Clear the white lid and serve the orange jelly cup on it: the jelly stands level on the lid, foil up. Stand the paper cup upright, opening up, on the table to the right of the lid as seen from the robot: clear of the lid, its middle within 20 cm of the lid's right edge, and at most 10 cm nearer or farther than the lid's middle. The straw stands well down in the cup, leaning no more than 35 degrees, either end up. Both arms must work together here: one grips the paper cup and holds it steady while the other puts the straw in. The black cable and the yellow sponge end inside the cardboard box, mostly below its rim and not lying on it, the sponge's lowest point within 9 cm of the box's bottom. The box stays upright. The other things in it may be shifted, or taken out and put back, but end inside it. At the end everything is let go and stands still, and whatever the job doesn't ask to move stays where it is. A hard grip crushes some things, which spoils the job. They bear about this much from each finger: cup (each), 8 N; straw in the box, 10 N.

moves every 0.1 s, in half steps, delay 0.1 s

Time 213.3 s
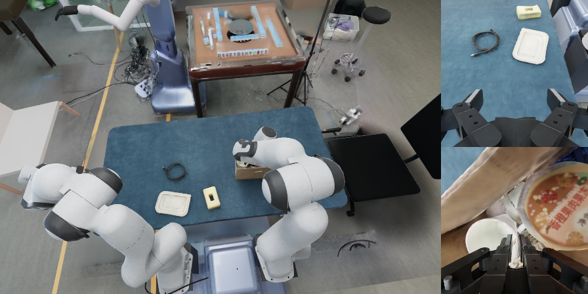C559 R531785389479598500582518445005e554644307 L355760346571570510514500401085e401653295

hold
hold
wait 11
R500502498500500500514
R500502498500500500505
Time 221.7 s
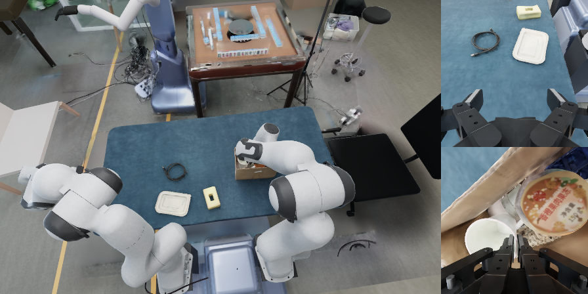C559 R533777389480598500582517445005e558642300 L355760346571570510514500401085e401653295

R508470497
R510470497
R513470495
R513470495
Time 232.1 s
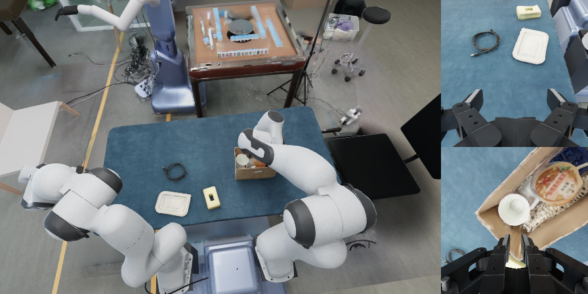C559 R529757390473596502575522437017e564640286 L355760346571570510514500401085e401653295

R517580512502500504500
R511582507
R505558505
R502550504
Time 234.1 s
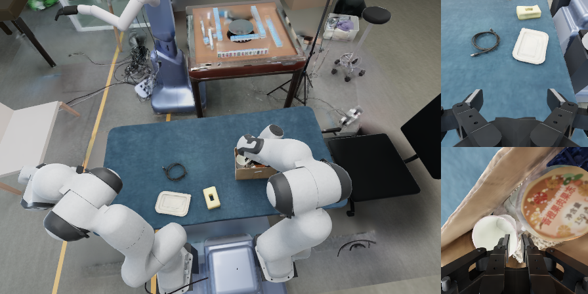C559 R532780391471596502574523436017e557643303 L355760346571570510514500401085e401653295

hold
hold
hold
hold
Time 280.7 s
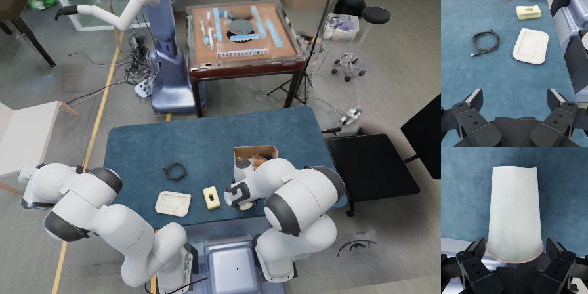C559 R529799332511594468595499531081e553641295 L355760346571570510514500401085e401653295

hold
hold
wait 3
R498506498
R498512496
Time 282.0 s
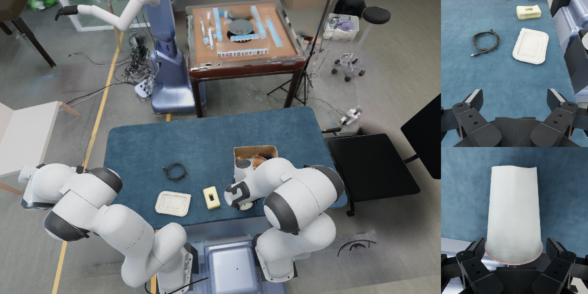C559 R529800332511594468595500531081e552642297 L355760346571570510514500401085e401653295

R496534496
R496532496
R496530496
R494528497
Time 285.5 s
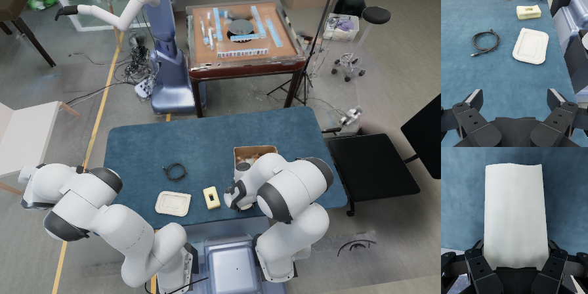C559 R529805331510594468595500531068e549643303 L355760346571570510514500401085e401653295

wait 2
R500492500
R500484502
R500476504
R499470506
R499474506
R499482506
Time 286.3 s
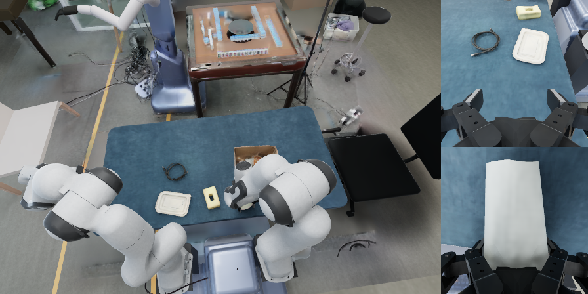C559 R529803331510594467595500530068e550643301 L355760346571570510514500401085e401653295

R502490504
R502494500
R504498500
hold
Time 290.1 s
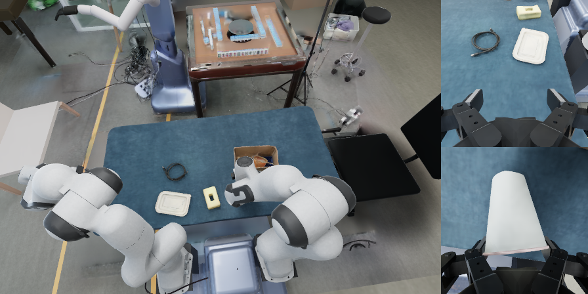C559 R526793340506598481595500530068e556640288 L355760346571570510514500401085e401653295

R498502502
hold
hold
hold
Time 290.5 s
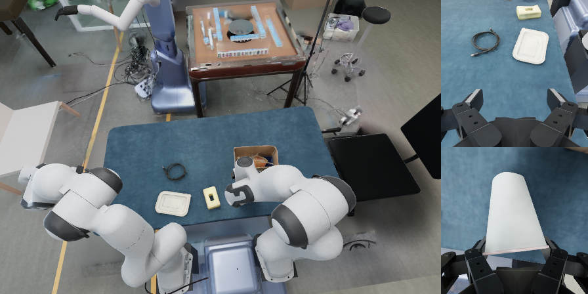C559 R526793341506598482595500530068e556640288 L355760346571570510514500401085e401653295

hold
hold
hold
hold
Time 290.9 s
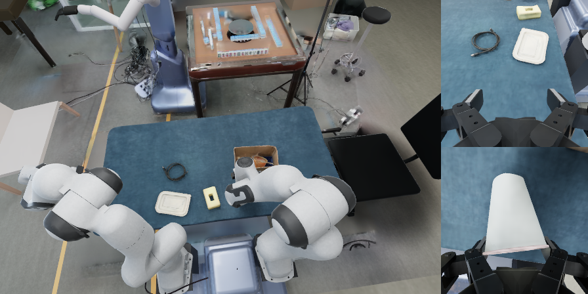C559 R526793341506598482595500530068e556640288 L355760346571570510514500401085e401653295

hold
hold
hold
hold
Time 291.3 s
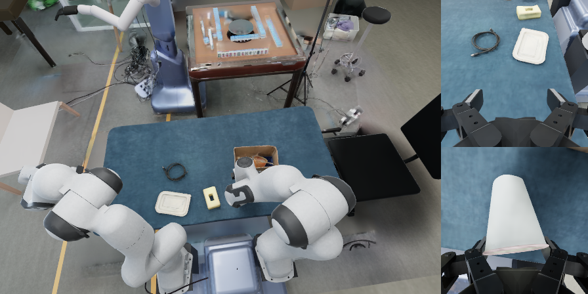C559 R526793341506598482595500530068e556640288 L355760346571570510514500401085e401653295

hold
hold
hold
hold
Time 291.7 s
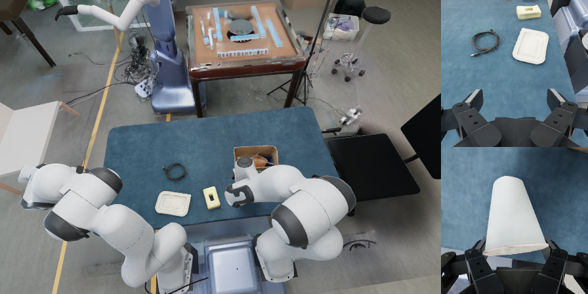C559 R526793341506598482595500530068e556640288 L355760346571570510514500401085e401653295

hold
hold
hold
hold
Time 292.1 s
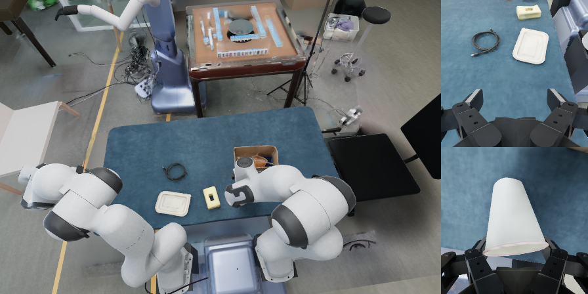C559 R526793341506598482595500530068e557640287 L355760346571570510514500401085e401653295

hold
R498494502
R498488502
R496478504
R494470503
R490460503496500498500
R488454503492500497500
R485454504490500497500
R483458504489502495500
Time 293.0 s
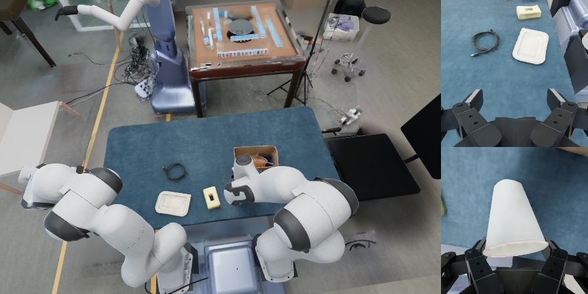C559 R524788342506598480595500531068e558640285 L355760346571570510514500401085e401653295

R481462504487502494500
R480466502485502494500
R480468502485502494500
R478470501483502494500
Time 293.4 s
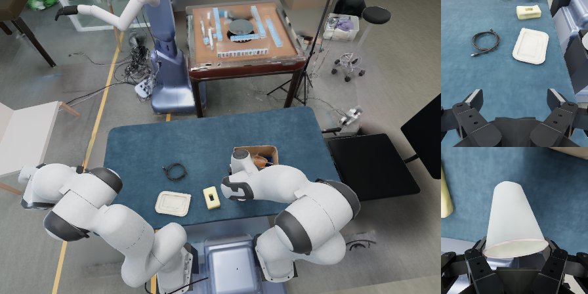C559 R522785342508597475595500532068e558640284 L355760346571570510514500401085e401653295

R478474501483502494500
R476476501483502494500
R480486500487504494500
R482494498489504495500
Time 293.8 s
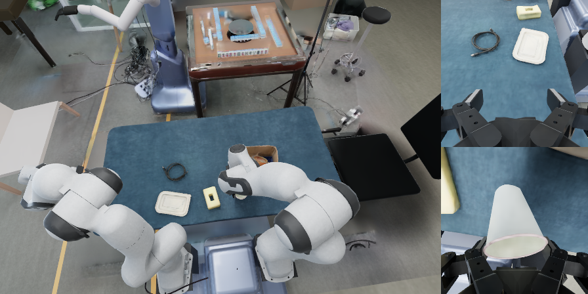C559 R521781343510595470595500532068e558640285 L355760346571570510514500401085e401653295

R487498494490504497500
R489500493492504497500
R491498495492502497500
R489496495494502497500
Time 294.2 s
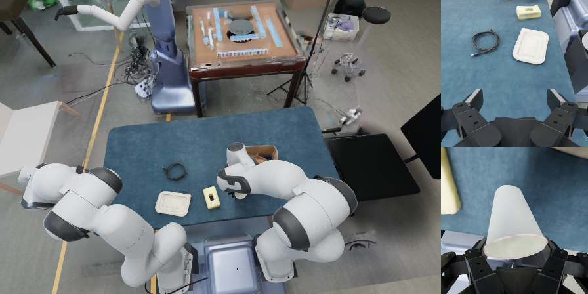C559 R520781343511594469595500532068e557640286 L355760346571570510514500401085e401653295

R488496497
R490498497
R494500497
hold
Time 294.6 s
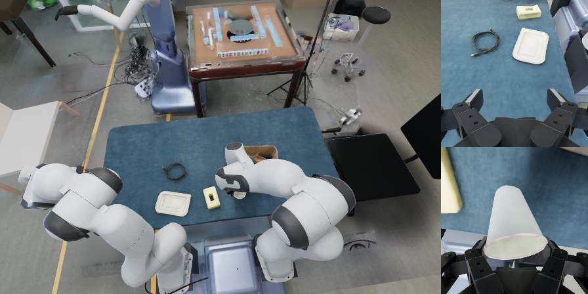C559 R519780343512594467595499531068e556640287 L355760346571570510514500401085e401653295

hold
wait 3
R496496502498500500500
R490492503496500498500
R481488506493500495500
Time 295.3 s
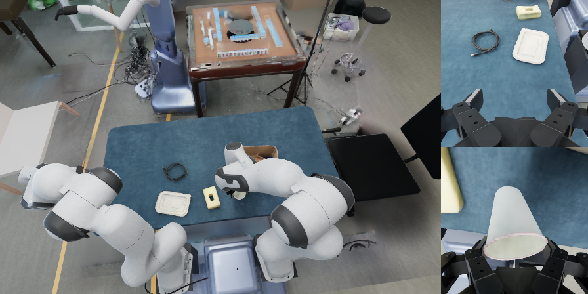C559 R519780342512593466595499531068e556640288 L355760346571570510514500401085e401653295

R473486507489500491500
R467486510487500488500
R462488512485500488500
R460488513485500488500
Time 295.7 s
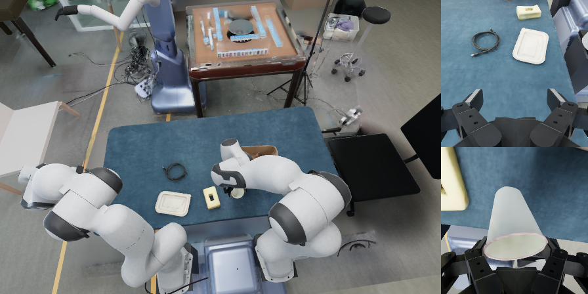C559 R514777343516590460595497530068e553641292 L355760346571570510514500401085e401653295

R460490515485500486500
R454490519485502486500
R447492520485502486500
R441496525485504488500
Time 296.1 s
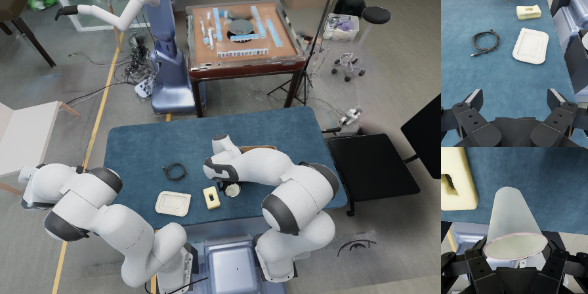C559 R509775344520586454595494530068e549642299 L355760346571570510514500401085e401653295

R436498529485506488500
R434502531487506488500
R432502532487508490500
R430502532487508490500
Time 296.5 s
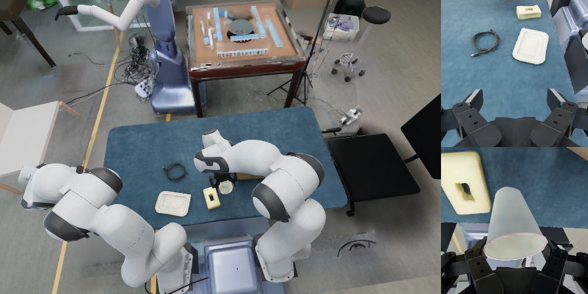C559 R499774347523582447596491527068e543646308 L355760346571570510514500401085e401653295

R430500530487508490500
R430500532487508490500
R430500532489510491500
R428502532491512493500
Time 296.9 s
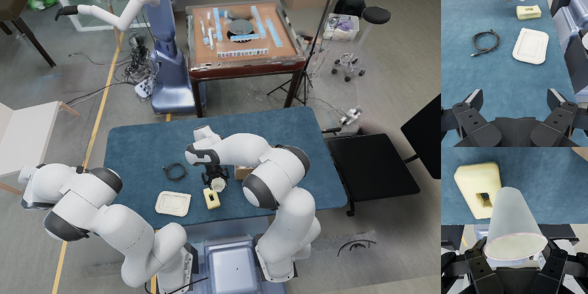C559 R490774351524577441596488524068e537651316 L355760346571570510514500401085e401653295

R428502530493512493500
R428504528495514495500
R428504528496516496500
R429504526498518498500
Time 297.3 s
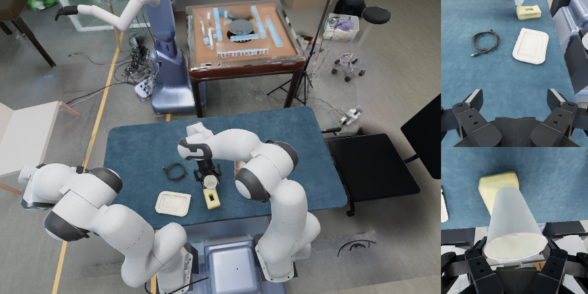C559 R479774354522575437598487518068e532656323 L355760346571570510514500401085e401653295

R429504526498518498500
R431502526498520500500
R432502526500518500500
R451502521500514500500
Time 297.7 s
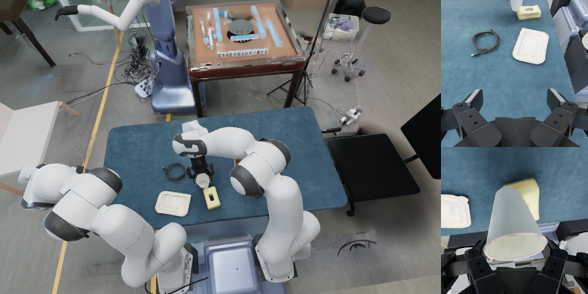C559 R469775357515574435599487508068e529660327 L355760346571570510514500401085e401653295

R460508517500512498500
R464514516500510498500
R470514513500508498500
R479520512
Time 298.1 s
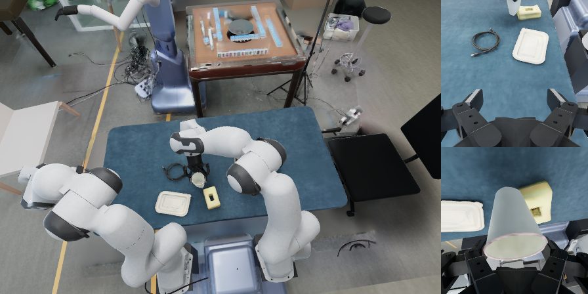C559 R464777358513574434599486503068e527664330 L355760346571570510514500401085e401653295

R485520510
R489520511
R491518511
R491518511
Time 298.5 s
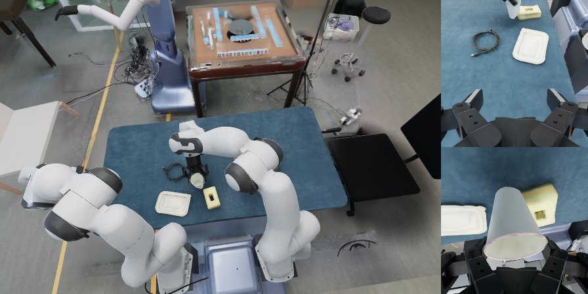C559 R463780358513573433599485503068e525666331 L355760346571570510514500401085e401653295

R491518511506502503500
R491520511506502503500
R491516511506502503500
R493510511
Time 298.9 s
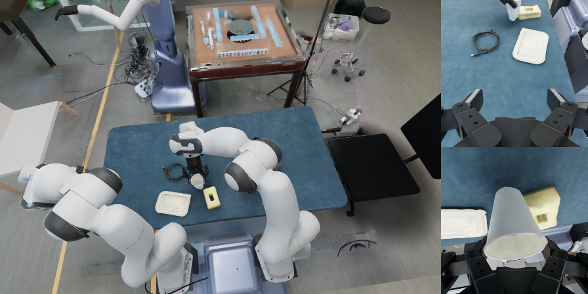C559 R463782358513573433599485503068e525667332 L355760346571570510514500401085e401653295

R493506511
R493502511
R493502511
R493502511
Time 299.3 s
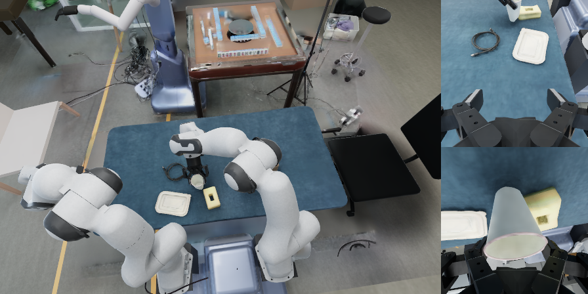C559 R462783358513573433599485502068e524667332 L355760346571570510514500401085e401653295

R495500509
R497500506
hold
hold
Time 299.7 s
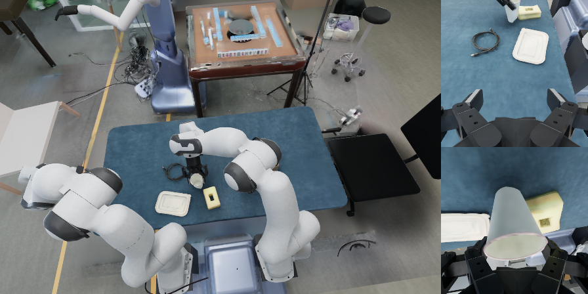C559 R461783359511574434599486502068e525667332 L355760346571570510514500401085e401653295

hold
hold
R504498500
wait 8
R502504498
R502510498
R504516498
R504522500
R502524500
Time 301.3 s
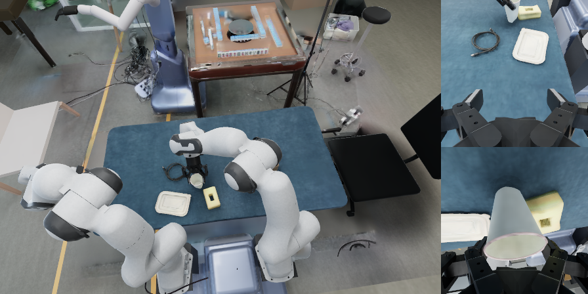C559 R462783359511574434599486501068e525667332 L355760346571570510514500401085e401653295

R502526500
R502526502
R502526502
R502526502
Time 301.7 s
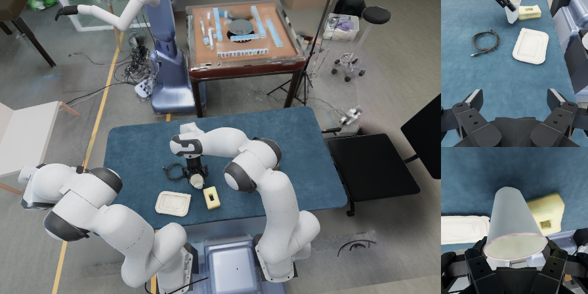C559 R462785359511574434599486501068e524668333 L355760346571570510514500401085e401653295

R502524502
R502524502
R502522502
R502518502
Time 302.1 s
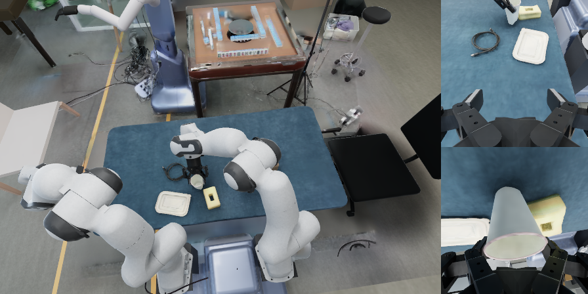C559 R462786359511574434599486501068e524668333 L355760346571570510514500401085e401653295

R502516502
R502516502
R502514502500498500516
R502512502500498500516
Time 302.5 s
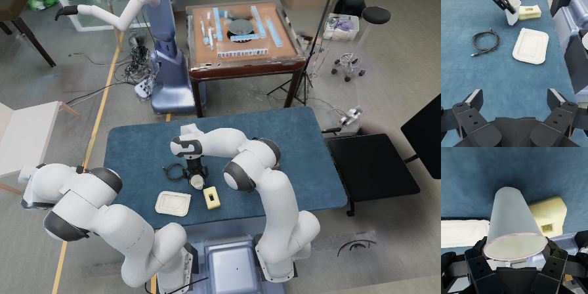C559 R462788359511574434599486500070e524669334 L355760346571570510514500401085e401653295

R502506502500498500515
hold
R500498504
R498496504
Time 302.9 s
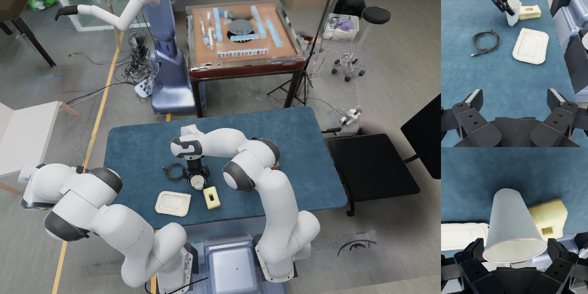C559 R462789359511574434599486501084e524669334 L355760346571570510514500401085e401653295

R498496504
R498498502
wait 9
R499488506
R498478514
R497464522
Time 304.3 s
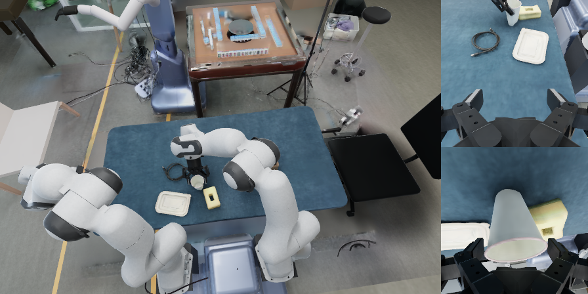C559 R461788360511575434599486501084e524669334 L355760346571570510514500401085e401653295

R497452528
R498430532
R500412536
R508388537
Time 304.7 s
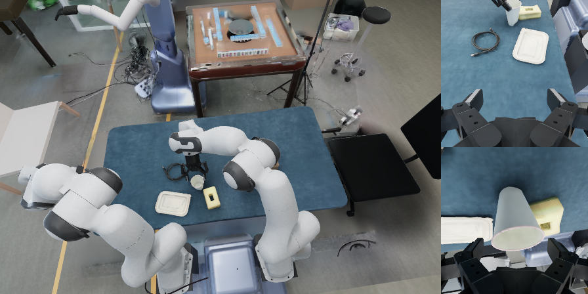C559 R460781364512574434599487503084e525668334 L355760346571570510514500401085e401653295

R516372536504504498500
R550372536510510503500
R583380534515514506500
R604404526517516506500
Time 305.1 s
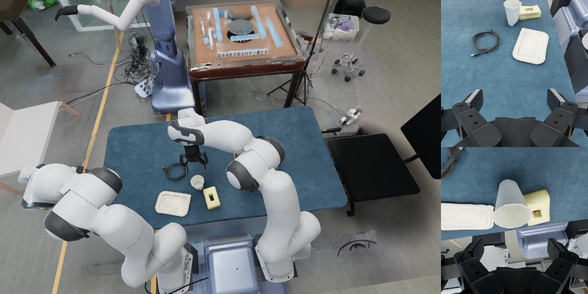C559 R463764371509577436599489500084e529663331 L355760346571570510514500401085e401653295

R615424513517514508500
R612442505517512510500
R583466496515508508500
R579474497515508508500
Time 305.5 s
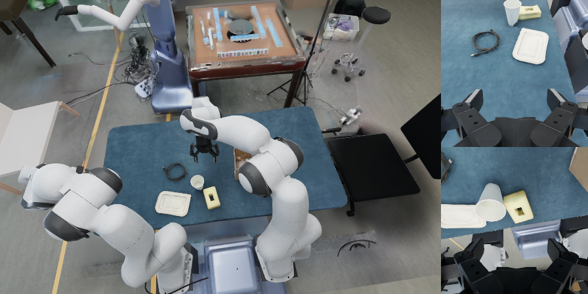C559 R478753376502581442600493494084e538654323 L355760346571570510514500401085e401653295

R579478499515510510500
R588476506517510510500
R576478503515510510500
R582480504515510510500
